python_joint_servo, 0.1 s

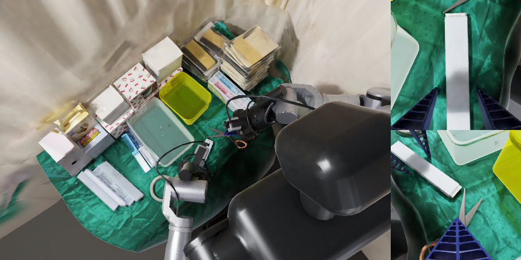R joints -22 -46 46 -112 -57 49 -121, 288 -36 52, 16 65 -74, 97 -23 1, 0. L joints 6 31 -28 -124 25 72 108, 238 118 13, 26 -35 -90, -81 -59 -1, 61. Camera 119 201 1145, 21 -13 -97, -51 -86 0
right.servo_j([-0.387, -0.797, 0.798, -1.947, -0.997, 0.859, -2.111])
right.gripper.move(0.000)
left.servo_j([0.098, 0.539, -0.480, -2.162, 0.439, 1.249, 1.884])
left.gripper.move(0.061)

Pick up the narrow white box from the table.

left.servo_j([0.101, 0.541, -0.479, -2.168, 0.439, 1.252, 1.883])
left.gripper.move(0.056)
